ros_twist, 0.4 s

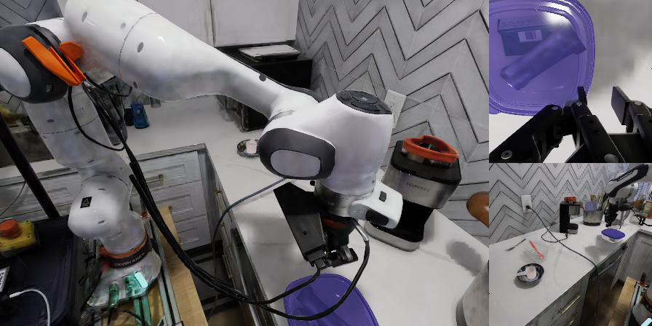R 401 -360 136, 4 0 -100, 25 97 1, 32. Camera 120 -563 592, 35 74 -57, 90 -44 -2

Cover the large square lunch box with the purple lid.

twist: {linear: {x: 0.002, y: 0.001, z: 0.003}, angular: {x: 0.01, y: 0.01, z: 0.01}}
gripper: {position: 0.032}
